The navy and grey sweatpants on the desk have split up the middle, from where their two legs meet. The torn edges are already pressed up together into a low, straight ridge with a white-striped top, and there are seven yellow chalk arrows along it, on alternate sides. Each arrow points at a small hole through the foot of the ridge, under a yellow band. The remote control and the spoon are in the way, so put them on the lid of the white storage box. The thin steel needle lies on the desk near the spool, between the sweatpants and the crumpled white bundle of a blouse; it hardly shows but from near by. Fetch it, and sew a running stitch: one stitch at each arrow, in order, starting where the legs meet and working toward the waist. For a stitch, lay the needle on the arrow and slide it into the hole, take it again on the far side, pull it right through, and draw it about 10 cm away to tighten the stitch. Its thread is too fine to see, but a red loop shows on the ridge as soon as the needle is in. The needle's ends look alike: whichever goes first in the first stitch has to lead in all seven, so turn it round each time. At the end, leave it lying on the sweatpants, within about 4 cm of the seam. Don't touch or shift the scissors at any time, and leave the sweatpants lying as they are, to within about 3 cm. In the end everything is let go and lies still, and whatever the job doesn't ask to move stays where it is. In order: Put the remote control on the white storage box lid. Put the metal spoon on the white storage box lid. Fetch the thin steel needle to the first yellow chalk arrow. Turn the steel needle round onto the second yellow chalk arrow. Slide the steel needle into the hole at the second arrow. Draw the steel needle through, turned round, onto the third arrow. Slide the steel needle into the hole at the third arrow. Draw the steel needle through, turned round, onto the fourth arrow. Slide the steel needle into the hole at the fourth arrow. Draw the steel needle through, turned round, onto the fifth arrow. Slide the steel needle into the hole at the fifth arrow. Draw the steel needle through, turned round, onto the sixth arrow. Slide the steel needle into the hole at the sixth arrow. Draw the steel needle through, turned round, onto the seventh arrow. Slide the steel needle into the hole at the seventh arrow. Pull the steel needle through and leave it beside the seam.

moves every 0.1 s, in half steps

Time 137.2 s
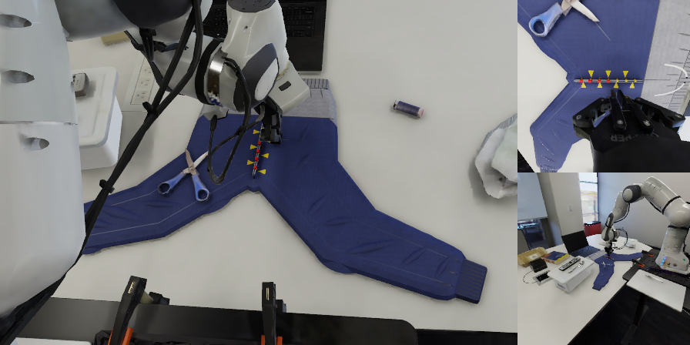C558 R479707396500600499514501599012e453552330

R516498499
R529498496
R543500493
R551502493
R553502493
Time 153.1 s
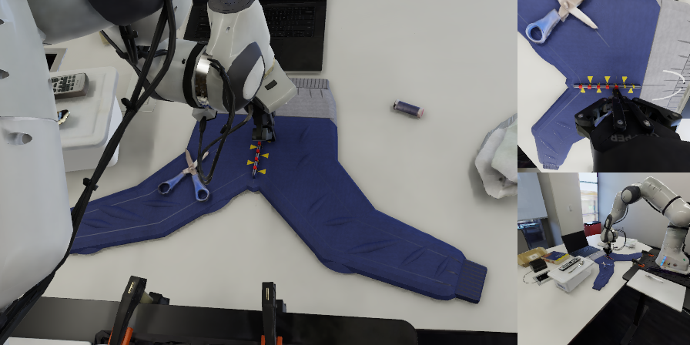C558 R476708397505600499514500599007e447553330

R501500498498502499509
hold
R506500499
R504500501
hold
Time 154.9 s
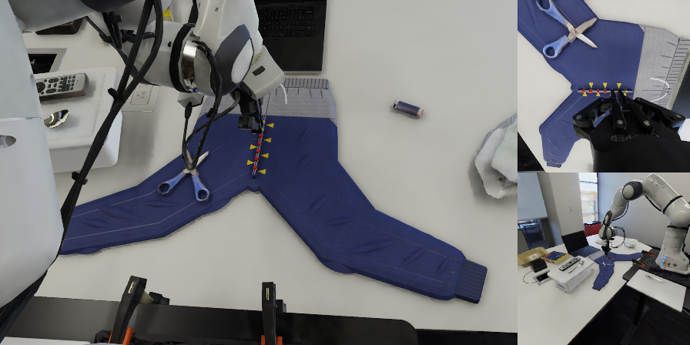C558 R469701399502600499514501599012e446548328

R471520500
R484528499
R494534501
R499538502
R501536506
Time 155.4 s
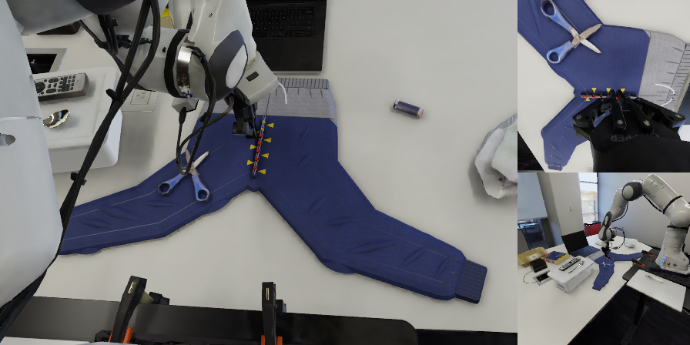C558 R467703397501600497513503599012e445549328

R499534512505502503500
R499530516508502503500
R498526521508502503500
R500524522508502503500
R500522522508502503500
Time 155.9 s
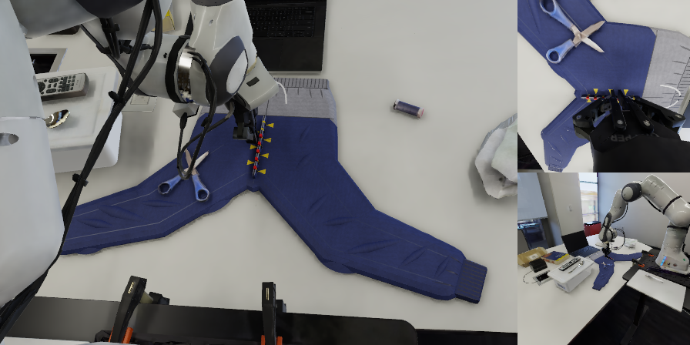C558 R467705396502600496513503599012e445550329

R499522523508502503500
R499522523508502503500
R499522523507502505500
R500520522507502505500
R500520522507502505500
R500518517508502503500
R501514513
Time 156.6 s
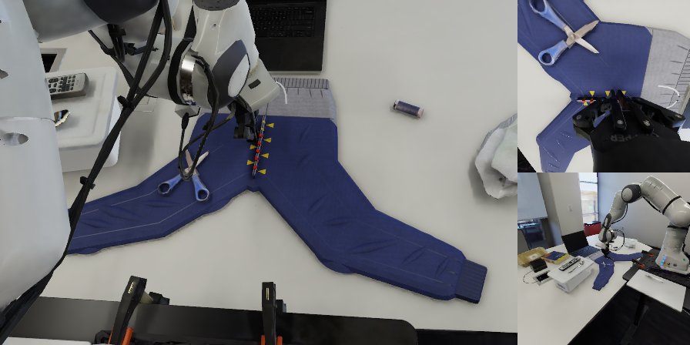C558 R467708398500600499515501599012e446552330

R500508507
hold
R499496502
hold
hold
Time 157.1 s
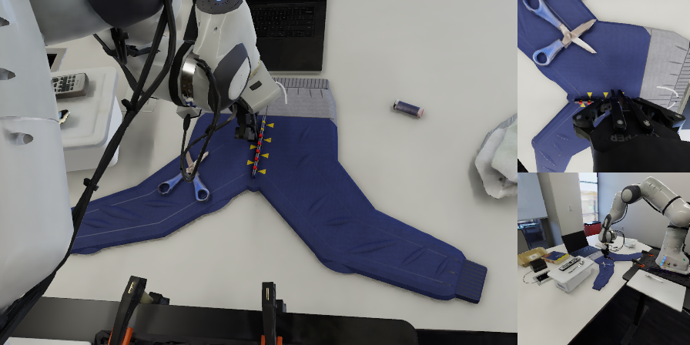C558 R467708399500600500514500599012e446554330

R499498497
R499498497
R499498497
R499498497
R499498497
R499498497
R499502497
R499504497
R499504497
R499506497
R499506497
R499506497
R499504497498500499488
R499504497498500499488
R499504497498500499491
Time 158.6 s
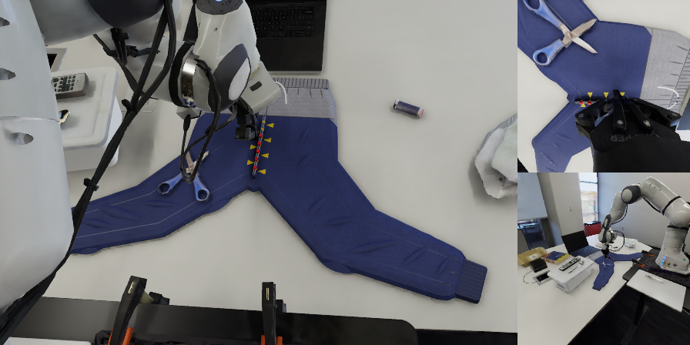C558 R467709399500600500514500599001e446554330

hold
R498496499
R498490499
R496490499
R490488500
R482488502
R472488502
R461486505
R449484507
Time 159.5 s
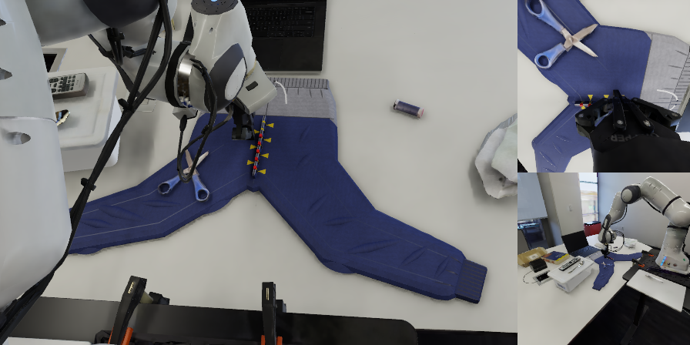C558 R464709399500600500513500599001e445554330

R444478508
R441472508
R445462506
R449454504
R456452501497466501499
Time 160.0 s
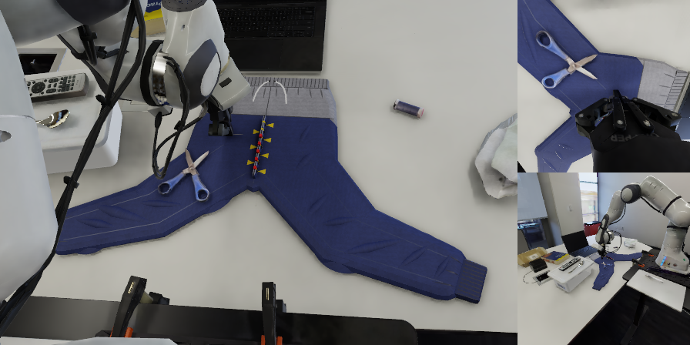C558 R453706402500600502511498599001e440552329

R459452496496428499499
R463454494494394498499
R463456494494378498499
R463458494494370498499
R466458493496366499499
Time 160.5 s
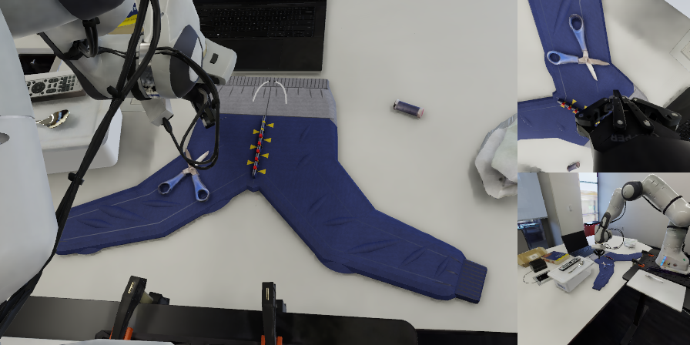C558 R444702405500600502447498585001e441550328

R477462494494364498499
R487464491495364497499
R512472489495364497499
R532480488495364497499
R553486486495364497499
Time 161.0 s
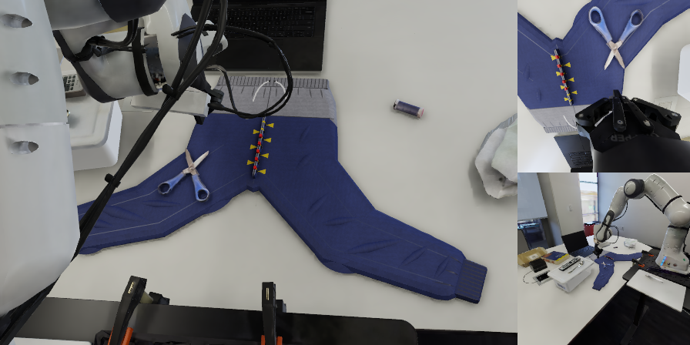C558 R442700405499600502401499514001e450548328

R565492486496364495499
R569496487498364496500
R565500486498362496499
R562506487497362498499
R560508487498362496500
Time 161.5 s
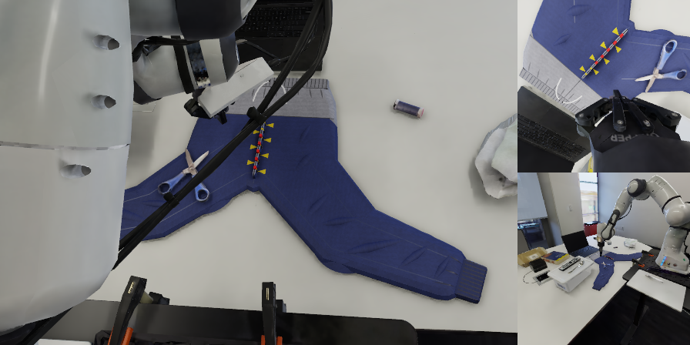C558 R454699404498600501425500434001e465549326

R559514492498368496500
R558518496498372496500
R550528498498404496499
R543538501498434496499
R530538501498464496499
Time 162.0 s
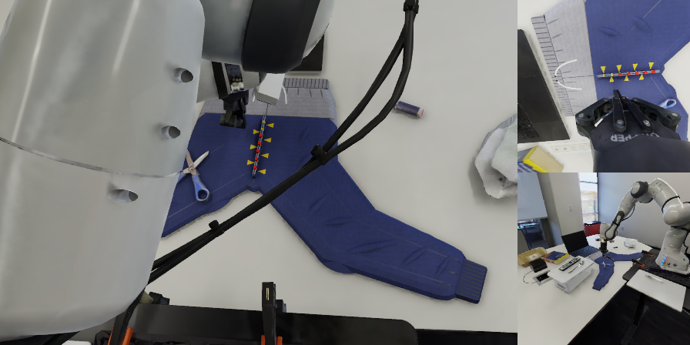C558 R463703402498600501479500402001e476553324

R519534504498480496499
R513524506499488494499
R512516508499492494499
R512510508499494494499
R513508506499496494499
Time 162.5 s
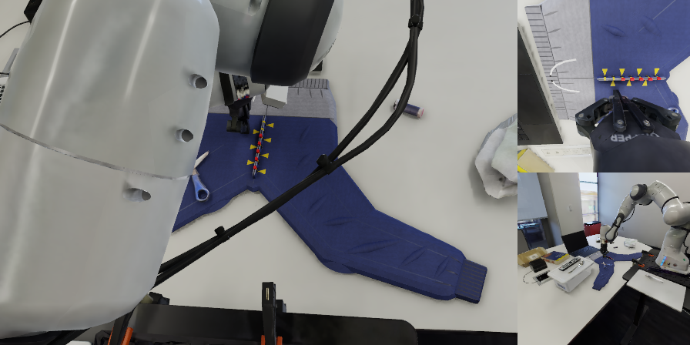C558 R463707402497600500484500401001e477556325

R513506506499496494499
R511504505499496494499
R511504505499496494499
R512502503499496494499
R512502503499496494499
R511502502
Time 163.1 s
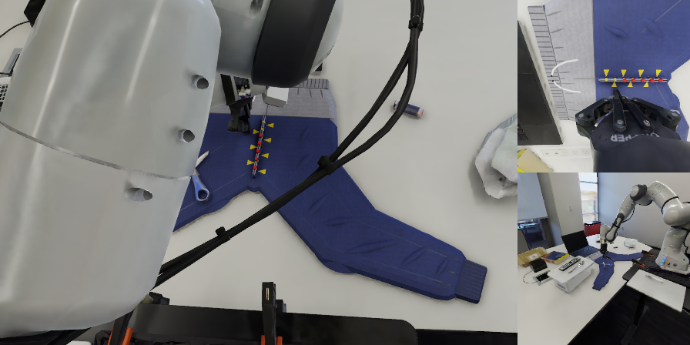C558 R464707403498600500486500401001e477557325

R509502501
R504502501
hold
hold
hold
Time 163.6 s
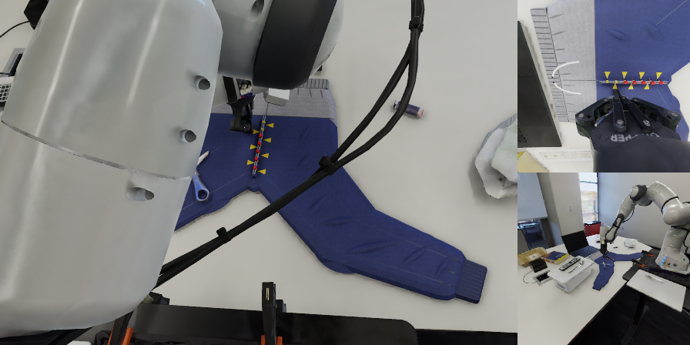C558 R465708403499600500486500401001e478557325

hold
hold
R498498499500500500514
R498498499500500500511
R490498500500500500509
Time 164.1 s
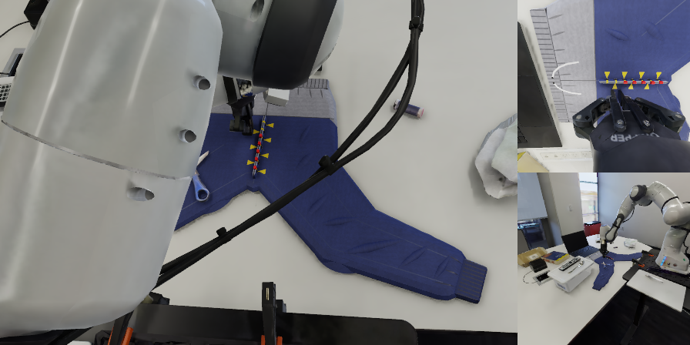C558 R465708403499600500486500401012e477557325

R483498500
R469498503
R458498505
R453500504
R453500504
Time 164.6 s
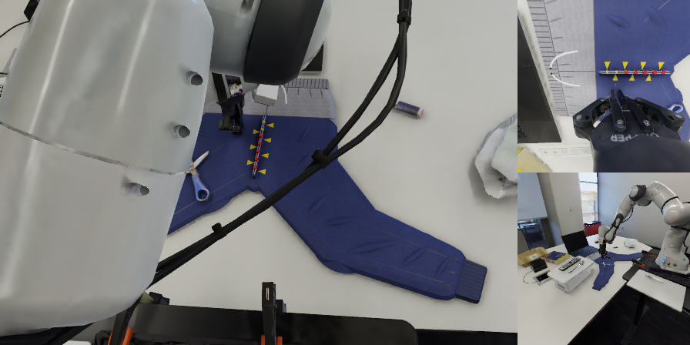C558 R459707404499600500486500401012e475557326

R468502505
R481504504
R493506503
R501506503
R503506502
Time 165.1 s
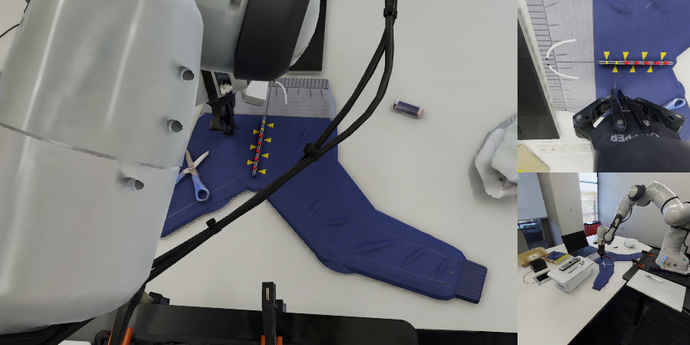C558 R455708404499600500486500401012e473558327

R503504502
R503504502
R503502502
hold
hold
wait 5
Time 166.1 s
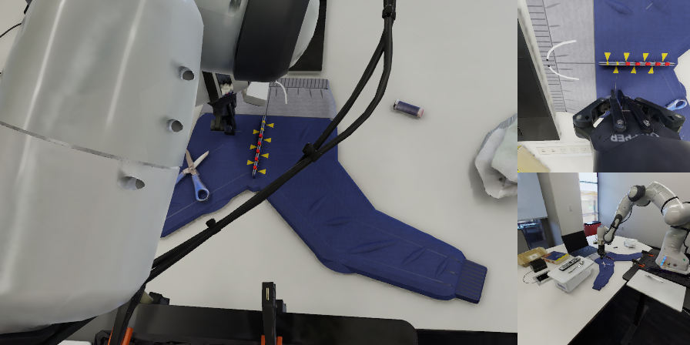C558 R456708404500600500486500401012e473558327

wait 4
R500504500
R498508499
R498508499
R498508499
R499506502
R499506502
R499508502
R499508502
R499508502500500500488
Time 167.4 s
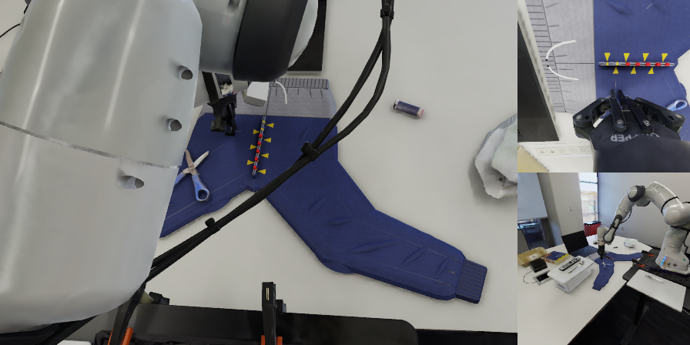C558 R456709404500600500486500401010e473558327

R499506502500500500488
R497506501500500500491
R498506496
R497498498
R497492498
R498492499501500503499
R497492501501500506499
R497492501502500508499
R497492501502500511499
R496492502501500513499
